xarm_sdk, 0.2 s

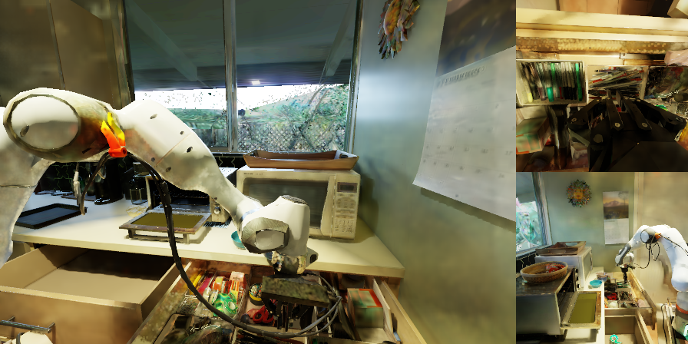R 440 -424 191, -9 2 -100, -36 93 6, 18. Camera 25 -580 689, 86 48 -19, 49 -87 0
arm.set_servo_cartesian([440.0, -423.8, 190.9, 176.8, -4.5, -158.8])
arm.set_gripper_position(169)

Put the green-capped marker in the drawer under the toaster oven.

arm.set_servo_cartesian([459.5, -467.4, 175.5, 172.9, -1.9, -157.6])
arm.set_gripper_position(175)
